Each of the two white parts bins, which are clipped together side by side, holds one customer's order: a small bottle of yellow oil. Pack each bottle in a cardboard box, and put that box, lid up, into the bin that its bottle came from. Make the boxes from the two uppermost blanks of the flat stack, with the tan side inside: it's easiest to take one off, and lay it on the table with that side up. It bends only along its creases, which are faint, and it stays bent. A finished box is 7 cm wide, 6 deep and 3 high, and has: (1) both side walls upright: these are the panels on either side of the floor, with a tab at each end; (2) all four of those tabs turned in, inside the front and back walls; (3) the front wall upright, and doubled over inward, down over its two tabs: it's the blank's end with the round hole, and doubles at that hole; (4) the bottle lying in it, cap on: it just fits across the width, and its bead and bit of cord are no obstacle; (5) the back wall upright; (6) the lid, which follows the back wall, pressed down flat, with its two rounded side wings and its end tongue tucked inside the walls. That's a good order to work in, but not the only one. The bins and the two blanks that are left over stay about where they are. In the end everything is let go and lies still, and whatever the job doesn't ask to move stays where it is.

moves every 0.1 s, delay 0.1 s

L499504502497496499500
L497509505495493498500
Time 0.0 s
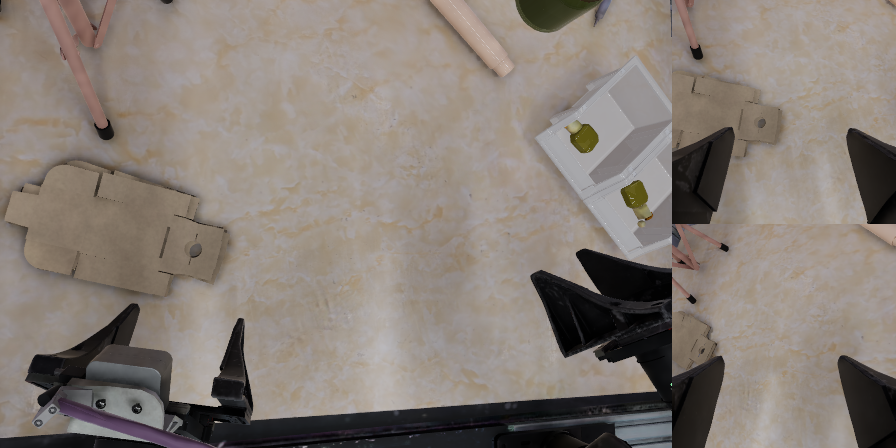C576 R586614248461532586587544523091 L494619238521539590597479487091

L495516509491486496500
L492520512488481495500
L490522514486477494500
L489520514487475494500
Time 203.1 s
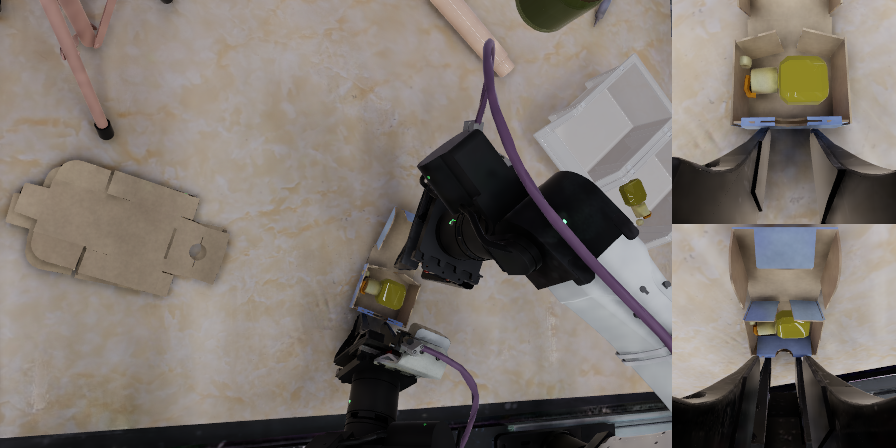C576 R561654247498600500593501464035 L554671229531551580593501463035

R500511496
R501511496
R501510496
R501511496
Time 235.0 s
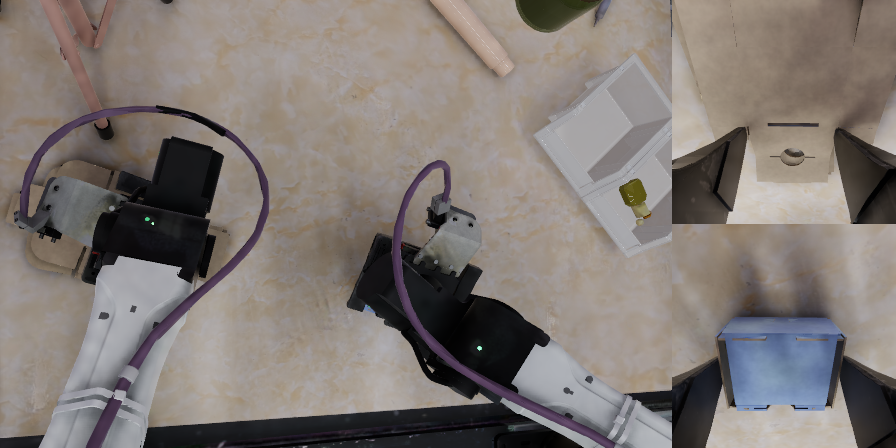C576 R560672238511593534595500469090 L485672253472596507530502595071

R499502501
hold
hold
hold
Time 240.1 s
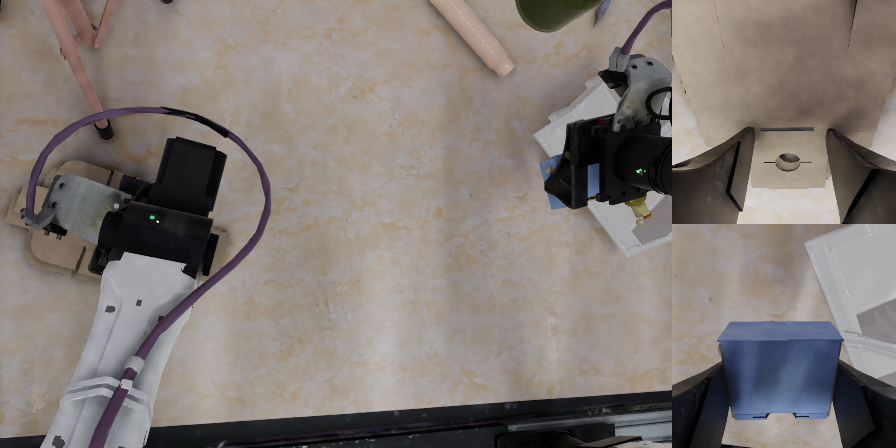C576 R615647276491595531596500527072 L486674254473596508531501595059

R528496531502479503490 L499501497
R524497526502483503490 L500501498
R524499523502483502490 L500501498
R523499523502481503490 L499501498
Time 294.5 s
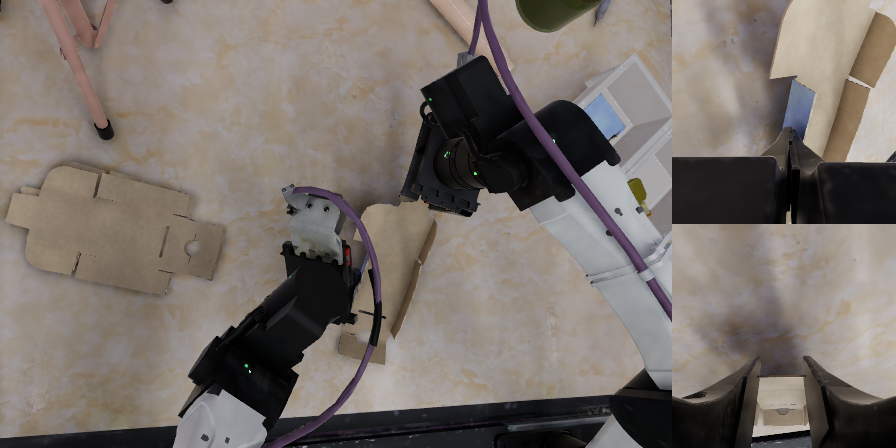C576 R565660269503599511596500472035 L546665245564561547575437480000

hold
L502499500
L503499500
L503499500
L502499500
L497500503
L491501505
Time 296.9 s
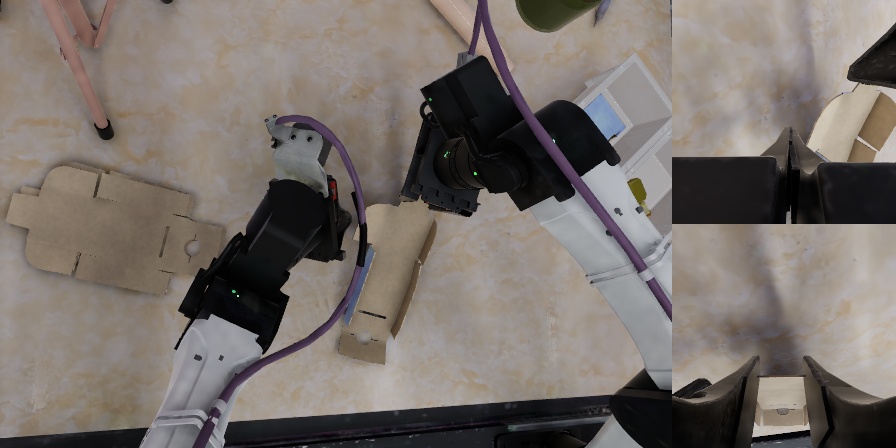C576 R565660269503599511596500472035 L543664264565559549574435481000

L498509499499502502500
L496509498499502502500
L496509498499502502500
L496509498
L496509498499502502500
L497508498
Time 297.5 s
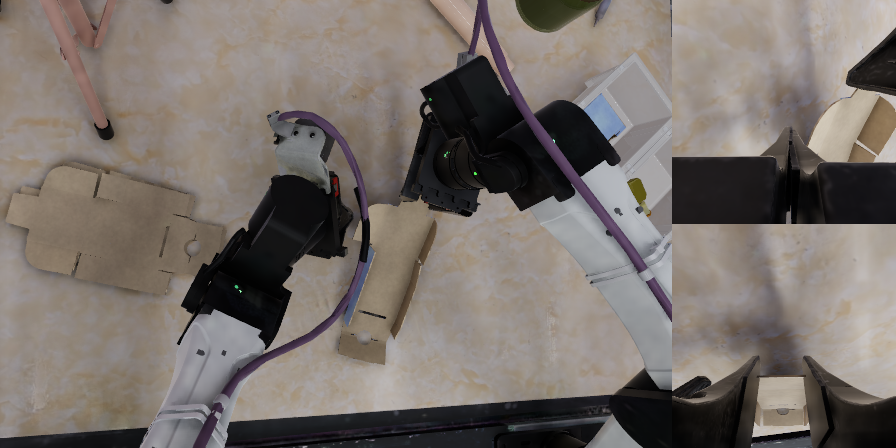C576 R565660269503599511596500472035 L543664265565559549574435480000

L497505498
L498503499
L498501500
hold
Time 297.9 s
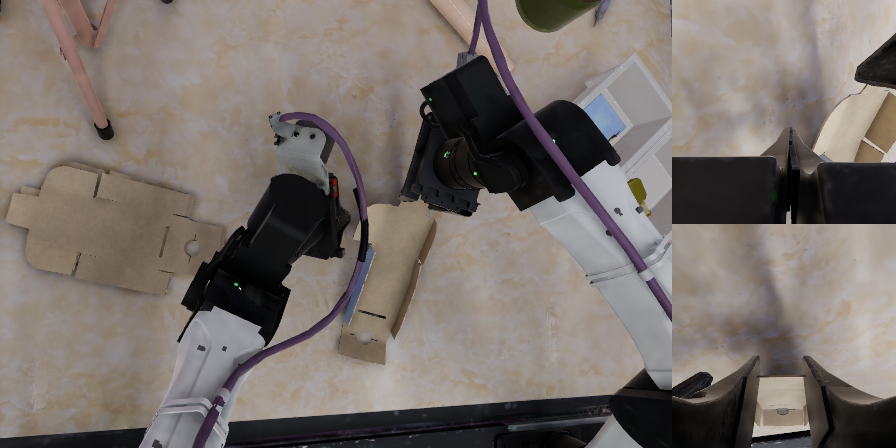C576 R565660269503599511596500472035 L542666264565560547574436479000

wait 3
L503501498
L506502498
L512502496499501500500
L515502496
L516500497
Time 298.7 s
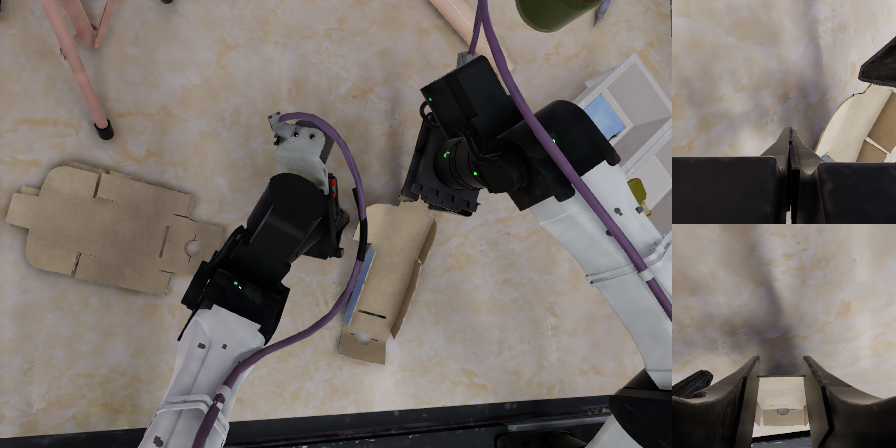C576 R565660269503599511596500472035 L543667264565561546574436479000

L516496499
L513493502
L513493503
L513494502
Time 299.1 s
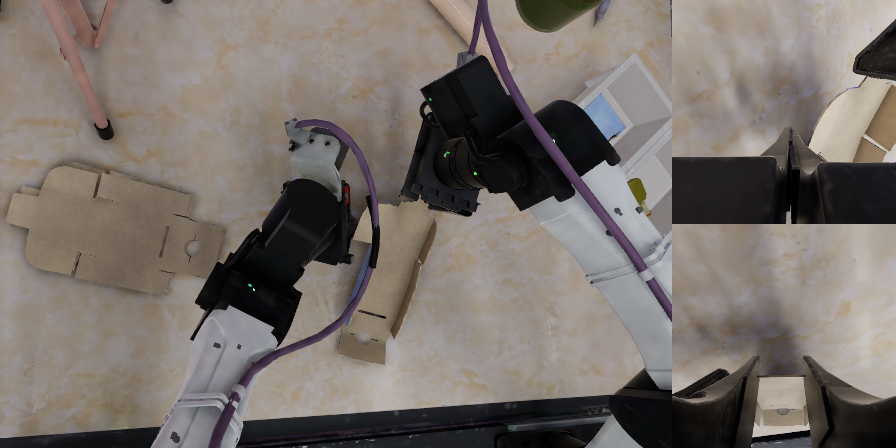C576 R565660269503599511596500472035 L546667262566561544574437478000

L513494501
L513495501
L512494502
L510494502
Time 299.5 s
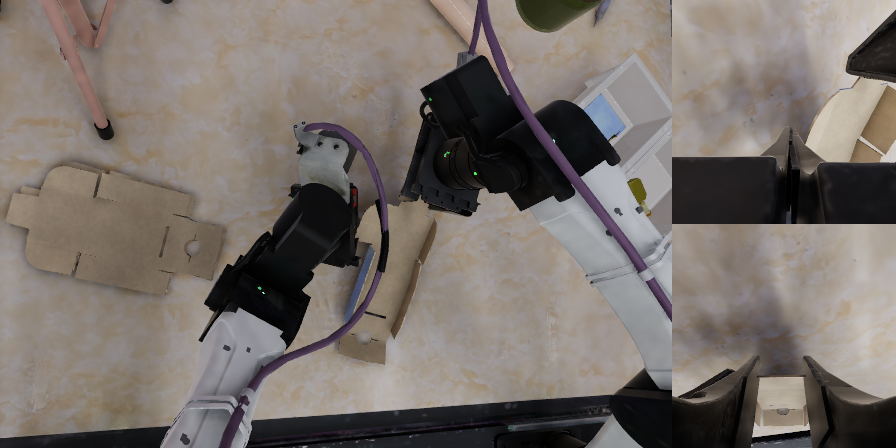C576 R565660269503599511596500472035 L548667261565562544575437478000

L508493503
L506493504
L506493504
L506493504
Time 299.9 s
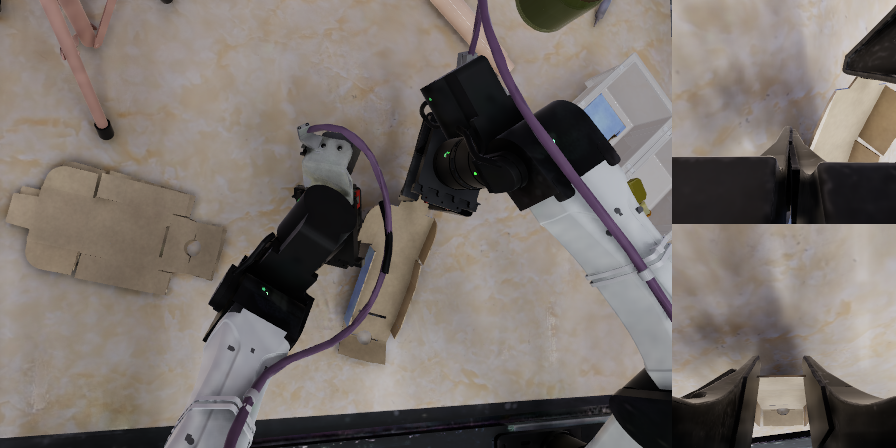C576 R565660269503599511596500472035 L549667261565562545575437478000

L506494503
L504496502
L502497502
L501498502
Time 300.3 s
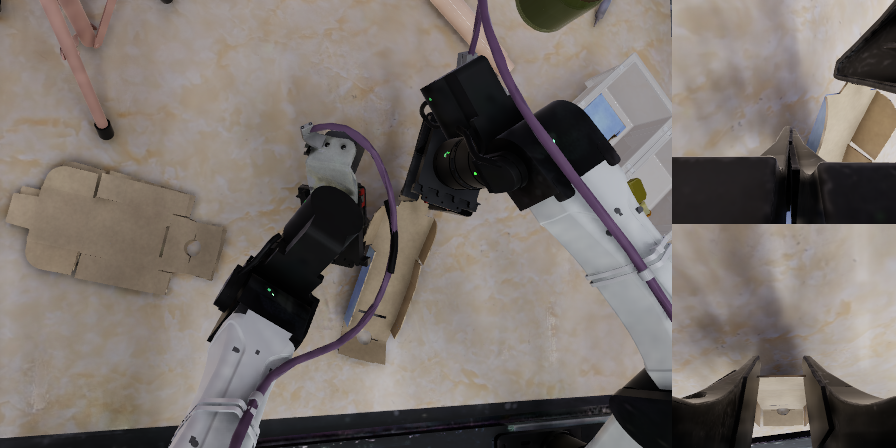C576 R565660269503599511596500472035 L550666261565561546574436480000

L501498502
L501498502
L501498501
L501498501
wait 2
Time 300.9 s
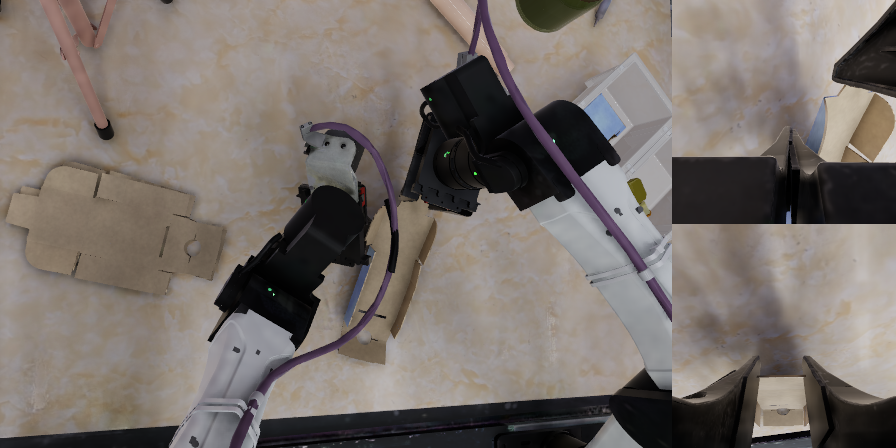C576 R565660269503599511596500472035 L551666262565561546574436480000

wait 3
L495499501
L490498502
L485497503
L482496502
L484496501
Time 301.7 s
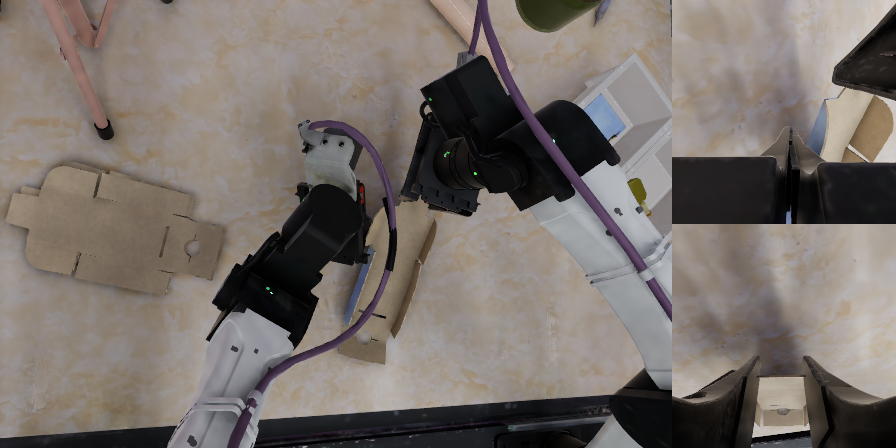C576 R565660269503599511596500472035 L550666263565560547574436480000

L488496497
L492493492500504501500
L492490490500504501500
L491486488500503501500
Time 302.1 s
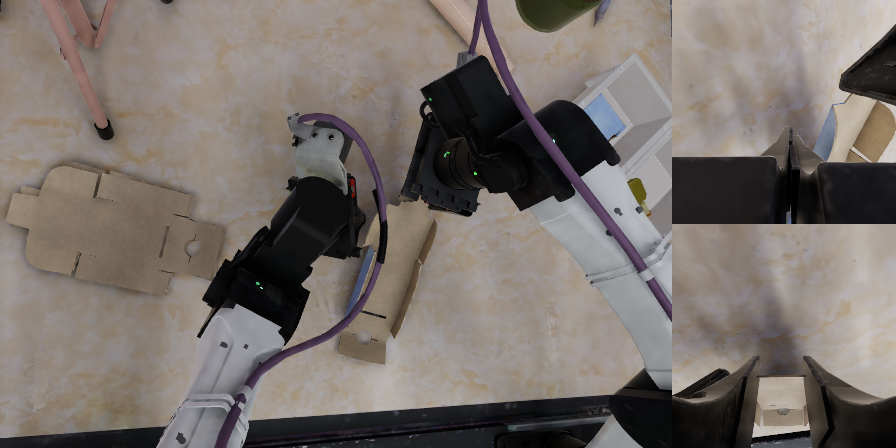C576 R565660269503599511596500472035 L548665264565560547574436480000

L489484487
L490489488
L490496489498502502500
L493503489497502502500
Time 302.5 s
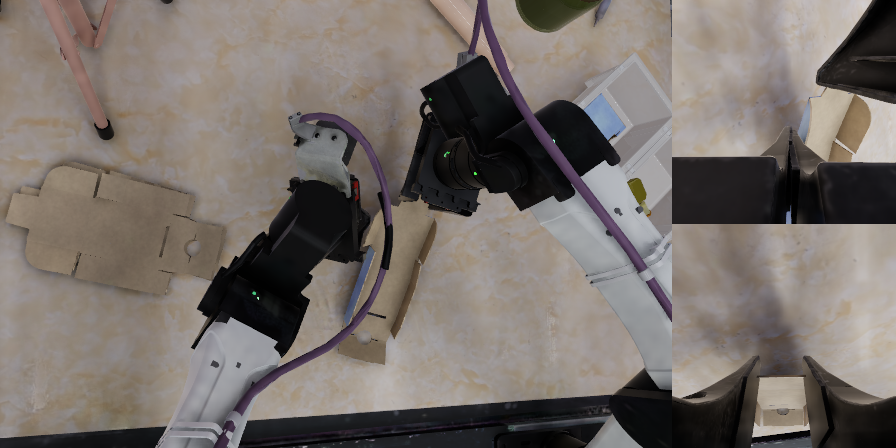C576 R565660269503599511596500472035 L547659263566558549573435478000

L496506488497502503500
L500505488497502502500
L502505488497502502500
L503505488498501502500
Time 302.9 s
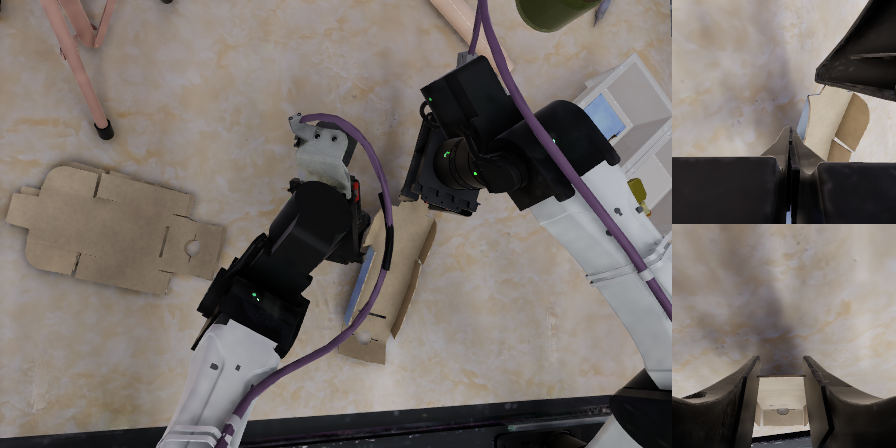C576 R565660269503599511596500472035 L548659263566558548573435478000

L503505489498501502500
L503505491497500502500
L503504492497500502500
L501504493497499502500
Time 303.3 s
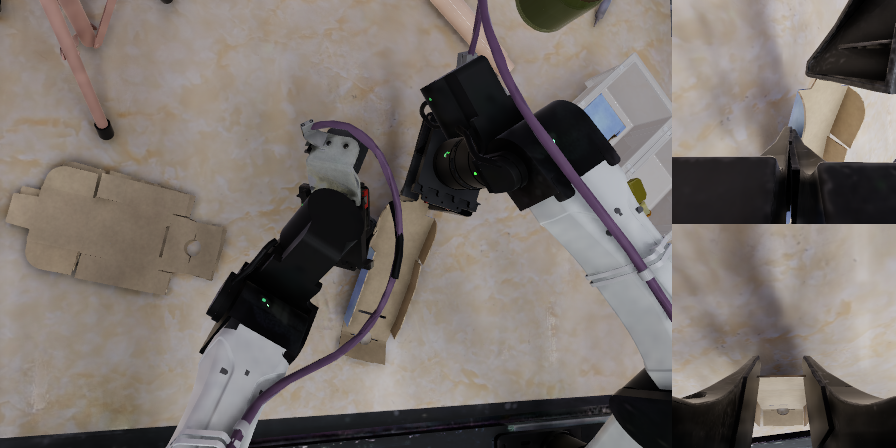C576 R565660269503599511596500472035 L550659261566558547573436477000

L500504494497499502500
L498504495497499501500
L498504496497499501500
L497504496497500501500
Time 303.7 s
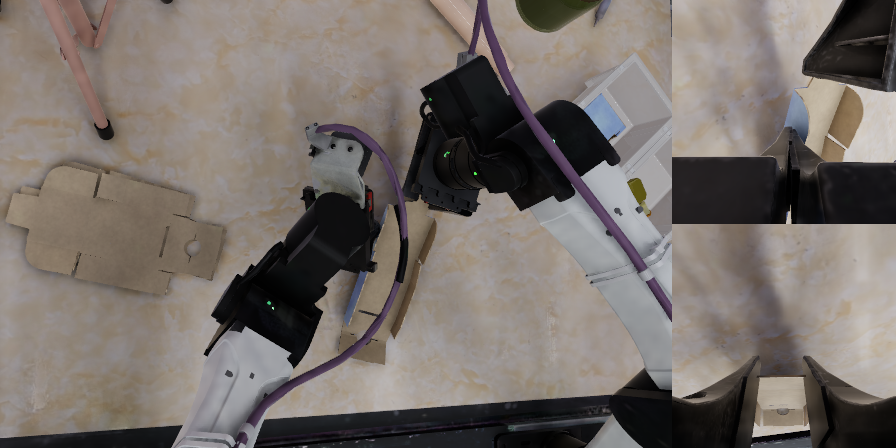C576 R565660269503599511596500472035 L551659260566559547573436477000

L497504496
L497504496
L498503496
L498502497
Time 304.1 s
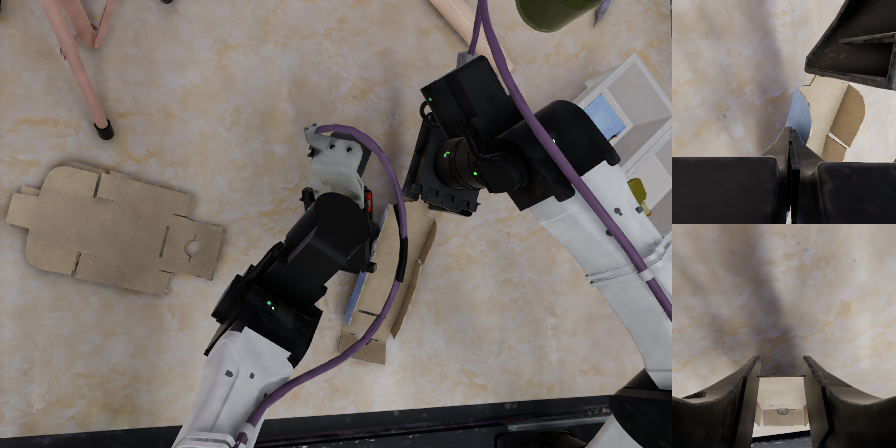C576 R565660269503599511596500472035 L551660260565560547574436478000

L499501498
hold
hold
hold
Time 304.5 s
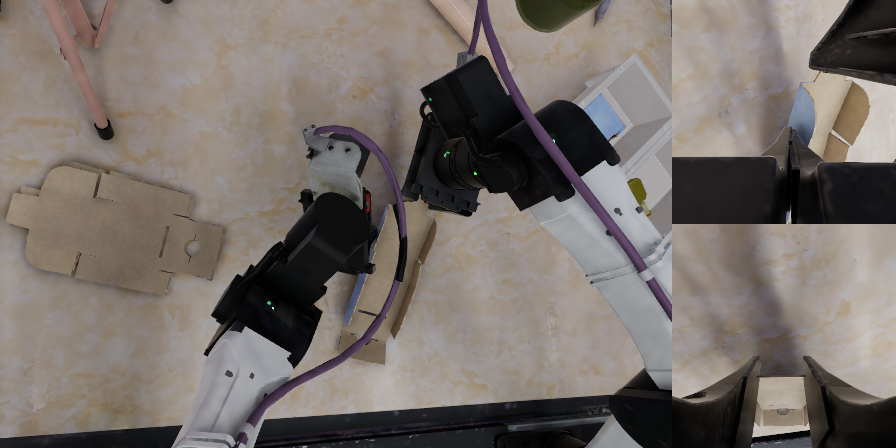C576 R565660269503599511596500472035 L550661259565561546574436479000

hold
L501499500
L502499500
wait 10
L502499500
L503499500
L503499500
L502500501
hold
hold
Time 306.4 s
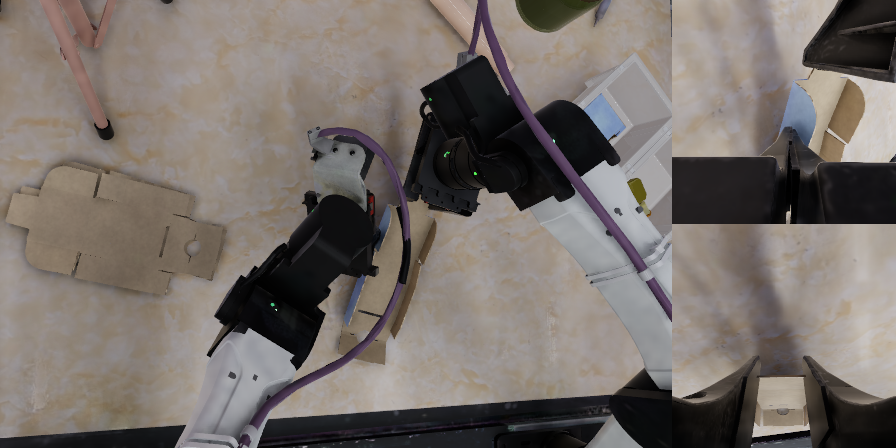C576 R565660269503599511596500472035 L551660259566560545574436478000

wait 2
L494501501
L488501500501498500500
R500504500507500498490 L475501499
R500508501514500496490 L464501497500497500500
R502511500521500493490 L460501491501497502514
R499502505528500493490 L465499485503498503507
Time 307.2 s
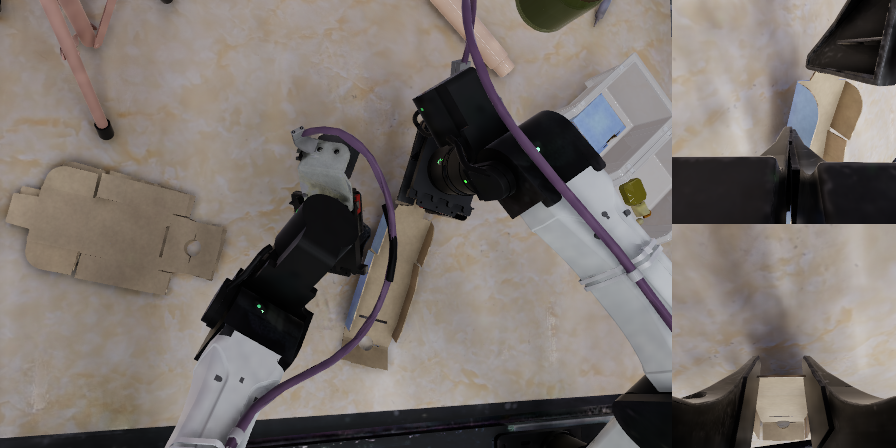C576 R566665267506599513596497473035 L546660260564560548574436482000

R497493514534501495490 L474500469507500507516
R497491520536502495490 L477504458509499511507
R499490521530503497490 L482506463509499511508
R500492521527504497490 L482505464510498512517
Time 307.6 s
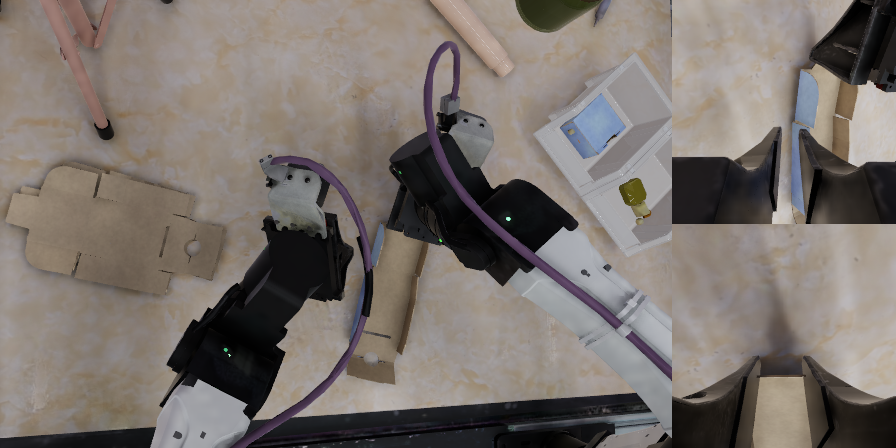C576 R565669265513593534597496476035 L540658251561560552577439480017

R501492519526504497490 L477508465511495514517
R502492515526503496490 L473512459511494516512
R501492513529502495490 L472511455512494517512
R500492514532502495490 L470512459512492518512
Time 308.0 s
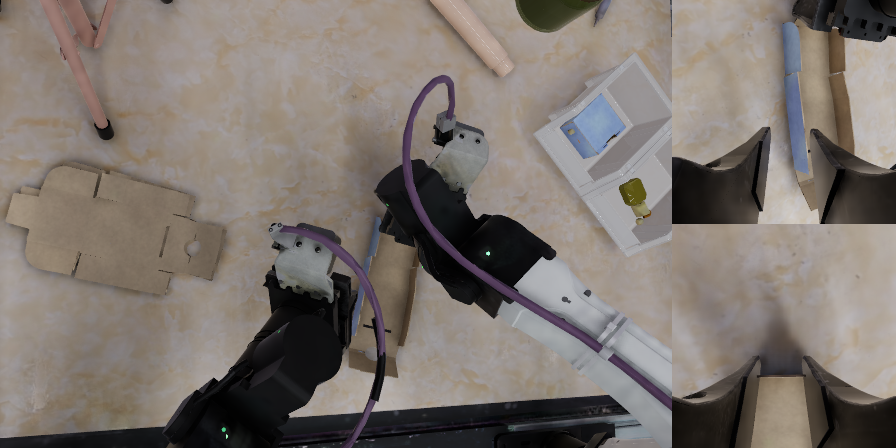C576 R565672267516585551597496475035 L538656239557558559581448473035

R502494513530503495490 L468516468509491517514
R503497512526503495490 L469519476506491516506
R505497511517503496490 L471520489503491513500
R507498507511502497490 L474521496500492511500
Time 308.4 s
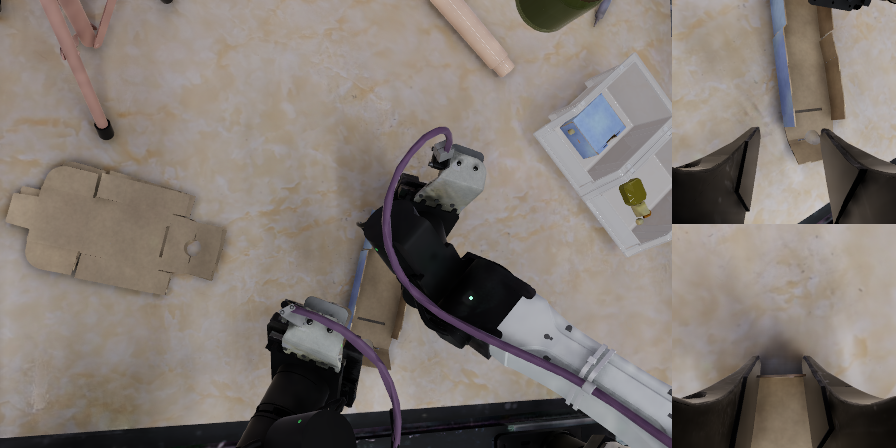C576 R564671268519569570597500475035 L536654228550555567586459469050

R507499504506502498490 L478520498499494509500
R507500503504502498490 L481519498498495507500
R507500501503502498490 L484518497498496506500
R507500500502502497490 L485517496498497506500
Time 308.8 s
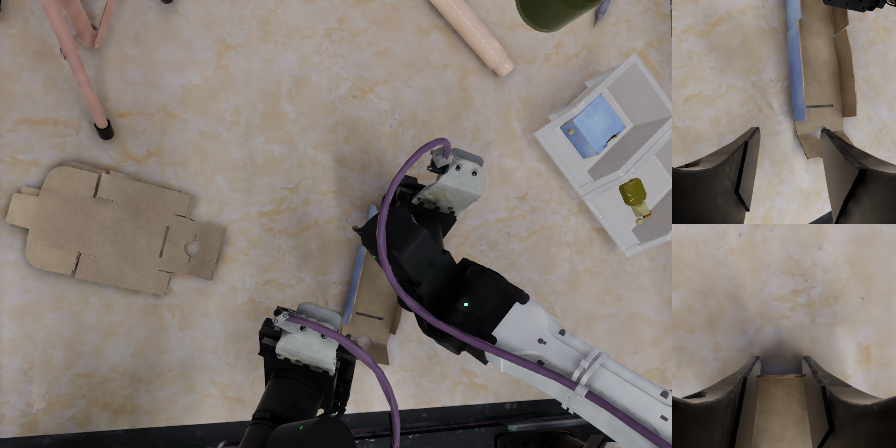C576 R563671270519565574597501474035 L533656228545556569589463472050

R507500500502501497490 L487515496498498505500
R506500499501501498514 L492508498499499503500
R504499499500500499505 L496503499
R502493497494500500500
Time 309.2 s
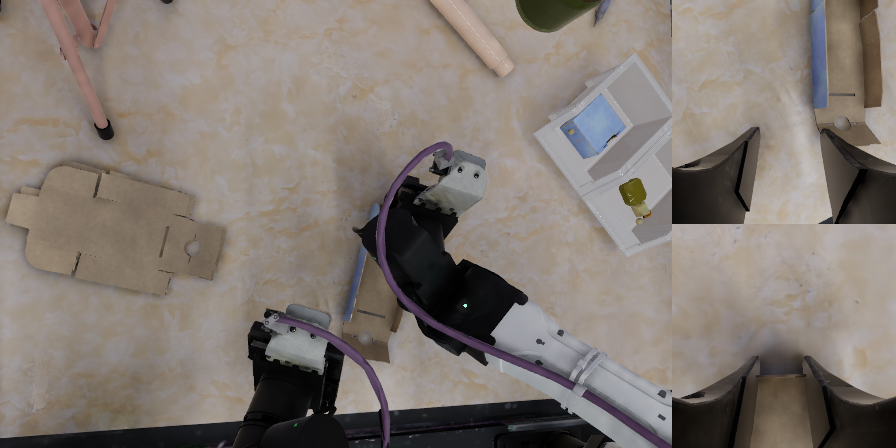C576 R565671270521563575596500473040 L530660227541559569591467475050

R500484497490500502500
R498471497484500505500
R494460498480500510500
R493465489477501511500
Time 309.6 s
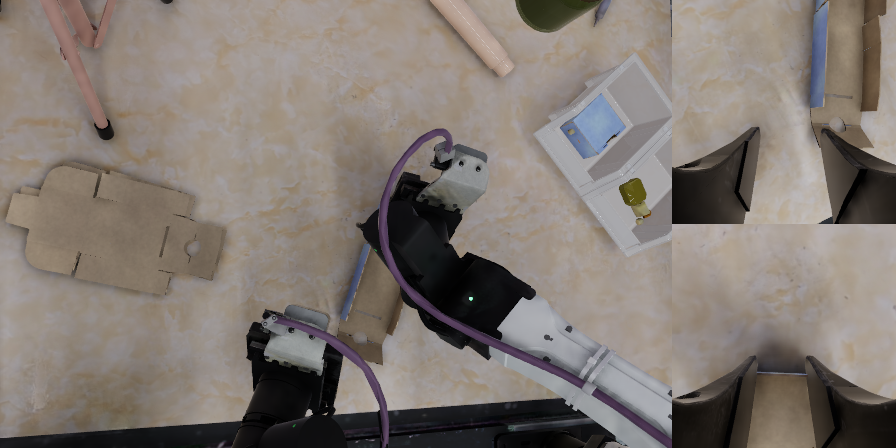C576 R566669269522569569596496473040 L530660227541559569591466475050

R493474478475500511500
R492487464472500510500
R490493457470500510500
R489495456469501511500
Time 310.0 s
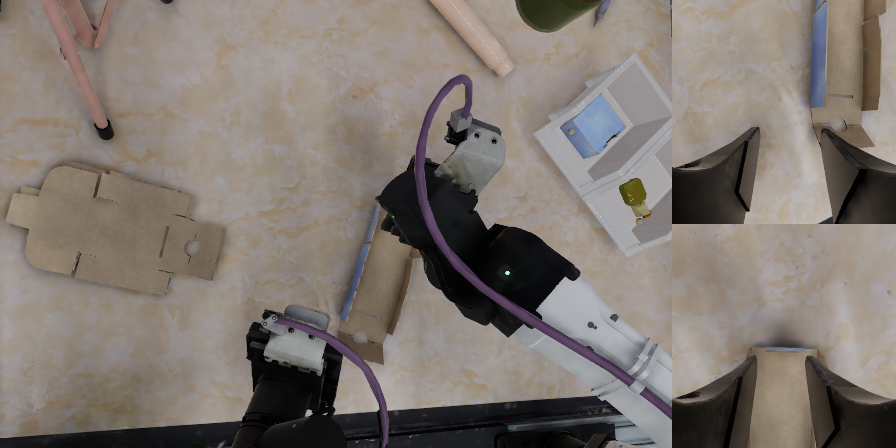C576 R563661266516583554596498474040 L530660227541559569591467475050

R488498456468502511500
R489502455467502511500 L506500499501500502505
R489504454465502510500 L512501498501500505505
R489506456468502509500 L524503495503500511516
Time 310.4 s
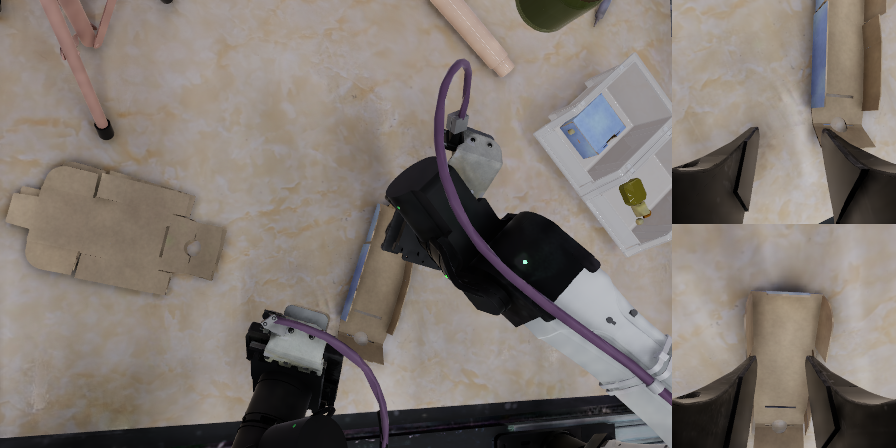C576 R561660256509595531597500474040 L530660227541560569591468474053

R488506461471502509500 L535500495505499514513
R490504470479502507500 L531493500506498509509
R492505478484502506500 L526492503506496509515
R492504486488503505500 L519493504506494509514
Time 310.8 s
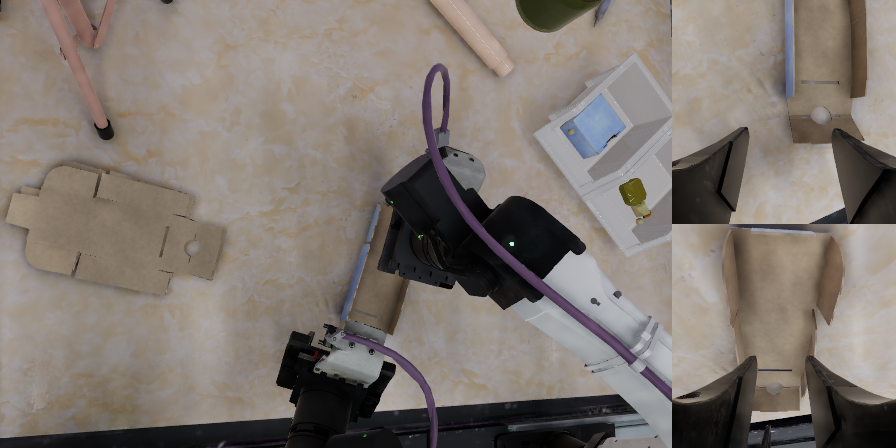C576 R559663247504599509597498475040 L539663223536563568593480469070

R493505489490503505500 L521495503506495510510
R495507490490503504500 L521496500505497509500
R496506491491503503500 L513496502504496507500
R497504492493503503500 L511495503504496506508
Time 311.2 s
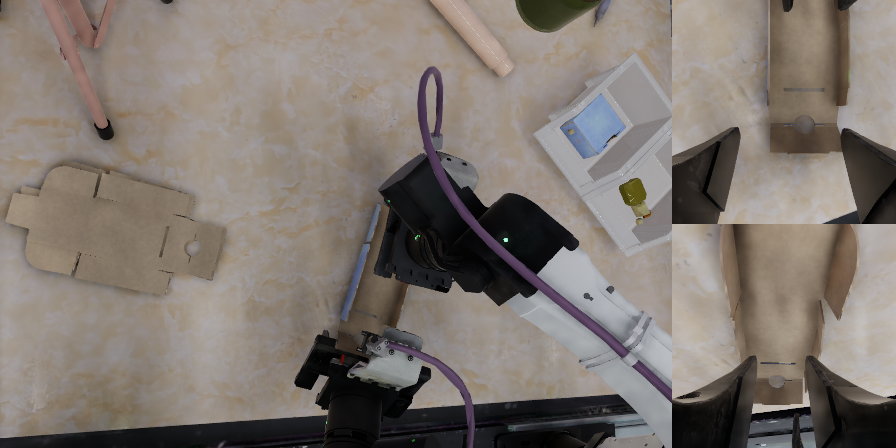C576 R558664245501600504597500474040 L545663223529564571595490470082

R498503492494502502500 L510495502504496505508
R498503493494502502500 L511495501503497505506
R498502494494502502500 L510496501503497505500
R498502494495502502500 L510496502503498505500
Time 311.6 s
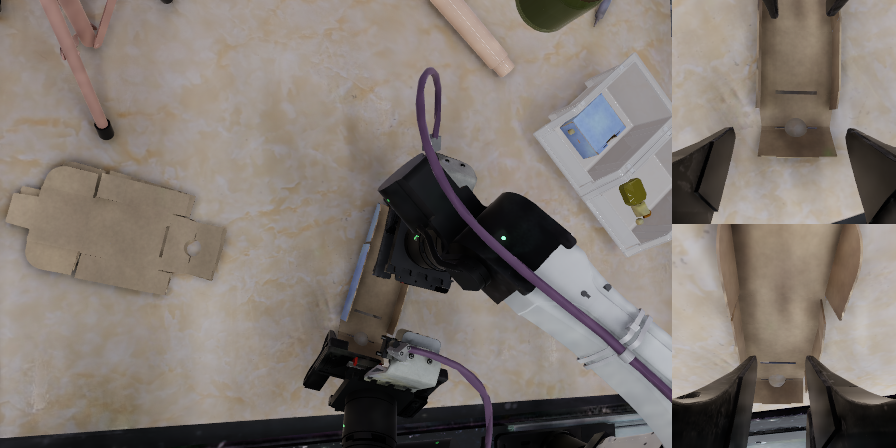C576 R558665245501600503597500474040 L548664222525564573596496471090

R499502495495502501500 L510496501503498505500
R499501496496502500500 L507496501502498504500
R500500496497501500500 L505495502502498503500
L502494503502498501500
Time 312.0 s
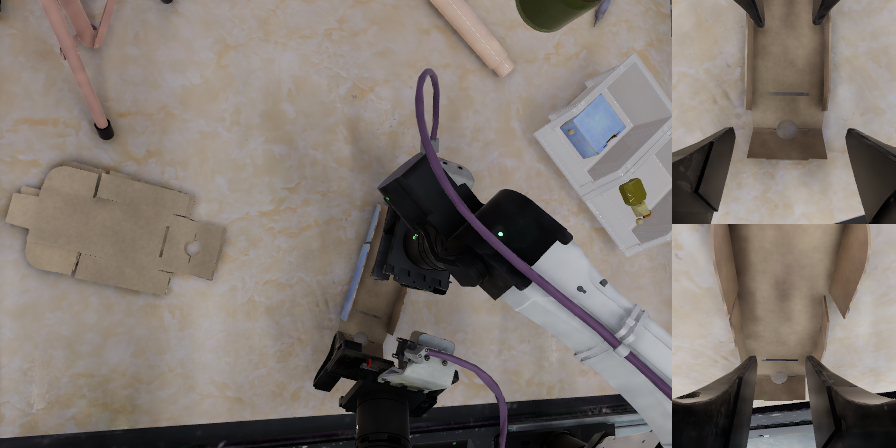C576 R557666243500600499596500473040 L551664222523564574596500471090

R499496501 L502495503502498501500
R499496502 L503495503
R499496503 L503495503
R499496503 L503495502
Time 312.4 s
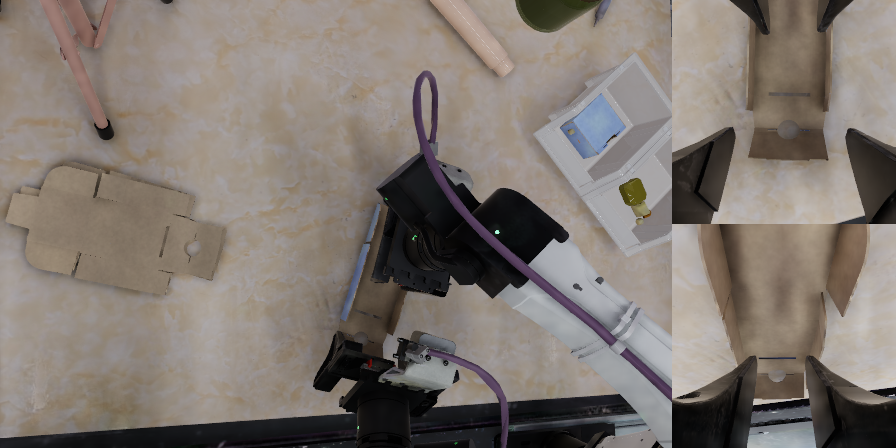C576 R557666243500600497596499472040 L550664222521564574596501472090

R499497503 L502497501
R500498502
R500498502
R500498502
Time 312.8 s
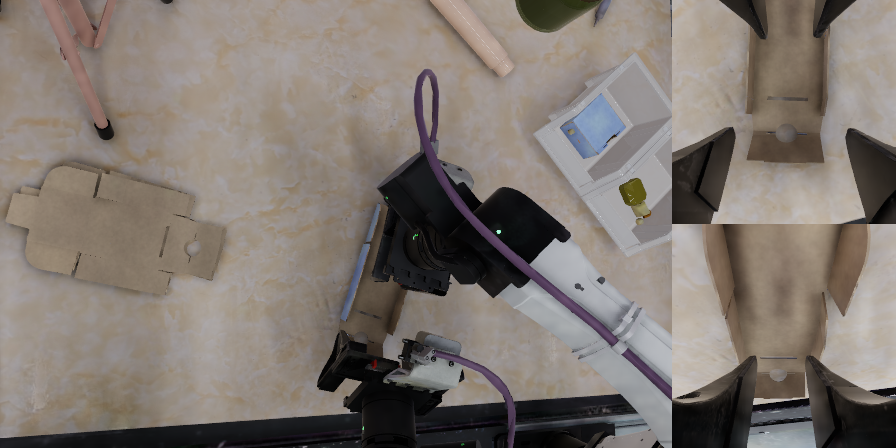C576 R557666243500600497596499472040 L551663223520563575596501473090

R500498502
R500498501
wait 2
R500503500501501500500 L500504500499501500500
R500507500 L500508501497502500500
R499514499501502500500 L499514502495503501500
R500519498 L499518502494504501500
R501521496500503499500 L499519502493505502500
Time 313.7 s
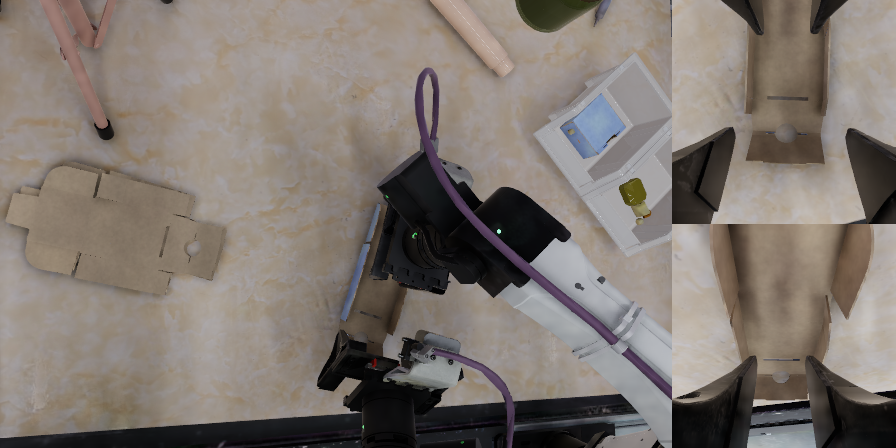C576 R557666244499600498596500472040 L551664223520563575596501473090

R501519496 L499519501494505502500
R500518497 L498519500495505502500
R500518497 L498518501496504502500
R500516497 L497516500497504502500
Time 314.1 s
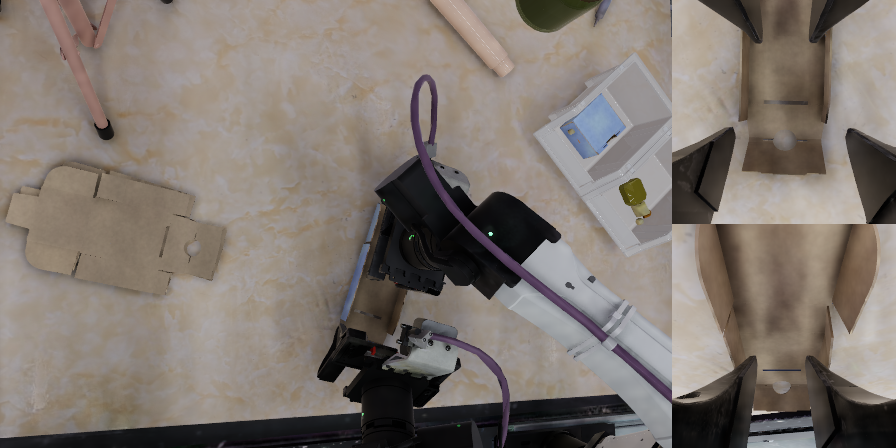C576 R557670243499600498595501470040 L552667224521566572596500472090

R500516497 L496513499497504502500
R501518496 L495511498498504502500
R502521495 L494511497498503502500
R503520494498501498500 L494511497498503502500
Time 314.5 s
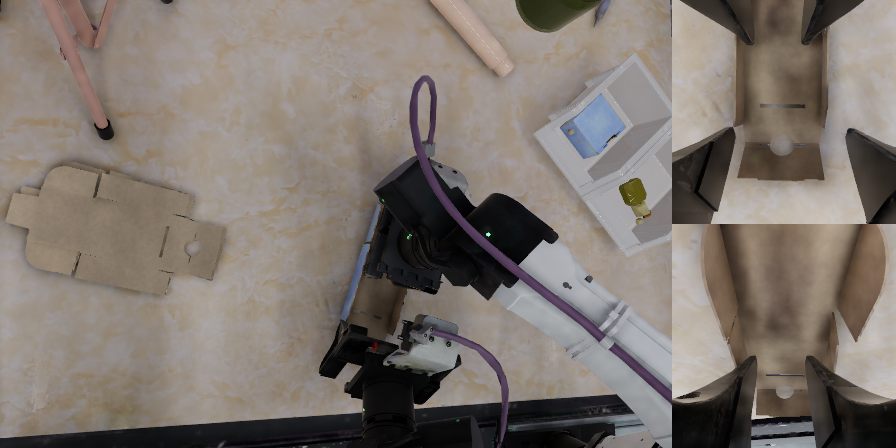C576 R556671244498600500595502470040 L553668225522566572596500471090

R502517494498501498500 L493511497497503502500
R502516495498501498500 L494509498498502502500
R502515494498501498500 L497504499
R503515494498501497500
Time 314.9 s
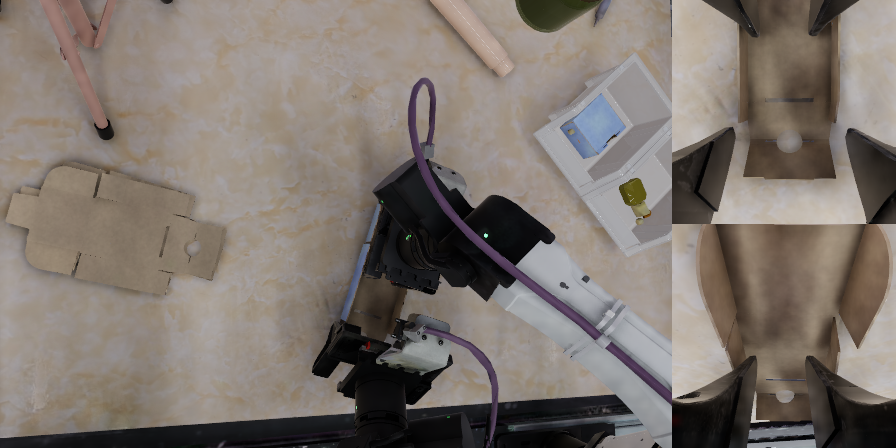C576 R556672244497600500595503469040 L551670224522568570595502469090

R503515494498501497500
R503513494498500497500
R501509496
R501505498
